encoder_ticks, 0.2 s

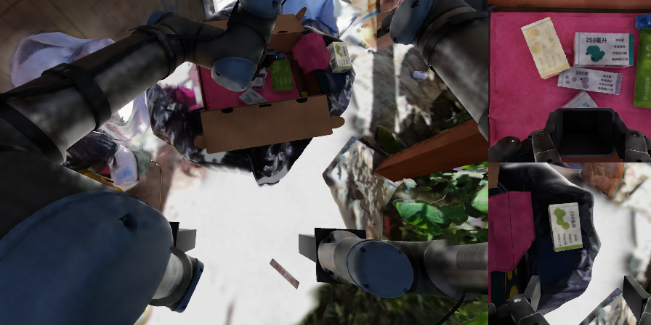R joints -90 -99 -101 -48 100 -6, 621 -399 684, 36 16 -92, 13 -98 -12, 78. L joints -110 -105 -101 -52 100 -33, 544 7 611, 24 9 -97, 23 -97 -3, 50. Camera 83 -10 1201, 27 3 -96, 4 -100 -2
1019,919,895,1501,3187,1982,78,794,849,901,1453,3184,1668,50

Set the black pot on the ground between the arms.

1019,919,895,1501,3187,1982,78,757,940,794,1469,3185,1629,10
